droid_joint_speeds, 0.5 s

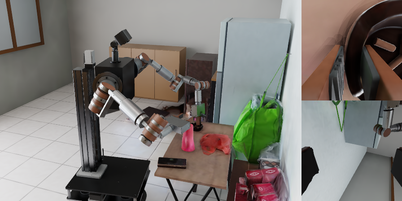R joints -29 46 -13 -119 -67 46 -55, 558 -125 225, 54 83 13, -84 55 -1, 72. L joints -133 -61 144 -85 126 -80 148, 628 241 30, 9 -21 -97, -38 -91 16, 15. Torso joints 427. Base. Head 0 54. Camera 660 -1787 941, -18 92 -34, 98 19 0

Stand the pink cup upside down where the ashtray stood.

[0.00, 0.00, 0.00, 0.00, 0.00, 0.00, 0.00, 0.00, 0.00, 0.00, 0.00, 0.00, 0.00, 0.00, 0.00, 0.45, 0.000, 0.000, 0.000, 0.000, 0.00, 0.00]
